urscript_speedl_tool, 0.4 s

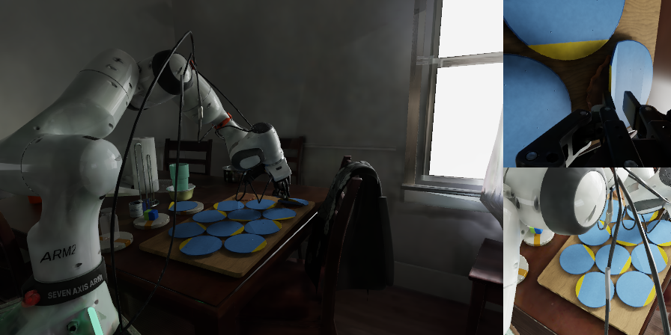R 122 373 1158, 27 85 46, 43 -53 73, 18. Camera 437, -1 21 98, 100 4 0

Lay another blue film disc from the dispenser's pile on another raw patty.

speedl(in_tool([0.000, 0.000, 0.000, 0.00, 0.00, 0.00]), a=5)
rq_move(204)
